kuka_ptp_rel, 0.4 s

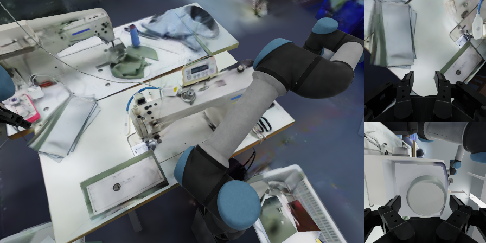R joints -251 -27 41 -14 -69 89, 384 -625 175, 4 100 0, -2 0 100, 85. L joints -181 -91 103 -103 -107 42, 482 254 291, 2 -30 -95, -69 -70 20, 38. Camera -28 -13 810, 47 -25 -85, -47 -88 0

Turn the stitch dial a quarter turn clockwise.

R: PTP_REL {A1 -11.21, A2 -13.81, A3 29.49, A4 -15.37, A5 14.91, A6 9.04}
R: GRIP(49.0)
L: GRIP(37.8)
